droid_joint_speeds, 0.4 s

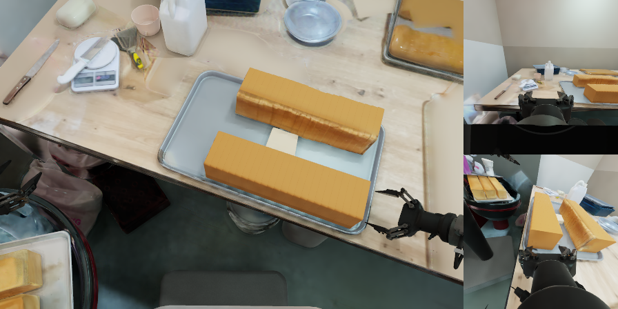R joints 33 -17 -89 93 41 21 -55, 374 -413 66, 44 65 -62, 89 -36 26, 89. L joints 89 -52 -84 -110 -34 33 53, 420 458 219, 90 -36 -26, -36 -93 3, 89. Camera 115 -34 935, 43 0 -90, 1 -100 0

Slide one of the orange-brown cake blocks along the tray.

[-0.01, 0.02, -0.03, 0.01, -0.03, 0.03, 0.03, 0.00, 0.00, 0.00, 0.00, 0.00, 0.00, 0.00, 0.00, 0.00]
